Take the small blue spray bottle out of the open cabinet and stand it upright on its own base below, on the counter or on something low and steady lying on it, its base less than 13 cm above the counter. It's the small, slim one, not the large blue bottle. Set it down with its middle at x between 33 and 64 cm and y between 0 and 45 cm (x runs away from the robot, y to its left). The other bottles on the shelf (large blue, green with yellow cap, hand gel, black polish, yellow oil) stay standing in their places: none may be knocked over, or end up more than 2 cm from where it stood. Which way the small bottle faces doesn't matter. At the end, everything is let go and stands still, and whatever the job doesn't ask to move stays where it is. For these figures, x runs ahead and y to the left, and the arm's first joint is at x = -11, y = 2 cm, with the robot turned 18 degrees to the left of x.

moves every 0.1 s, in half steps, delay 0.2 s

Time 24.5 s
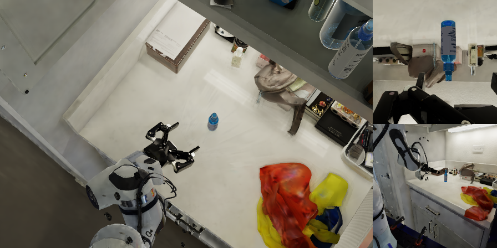C574 R496860348570541559435500576087e454759219

hold
hold
hold
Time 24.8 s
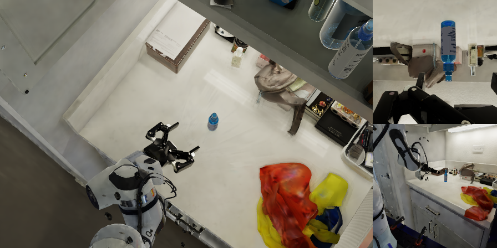C574 R496860348570541559435500576087e454759219

done
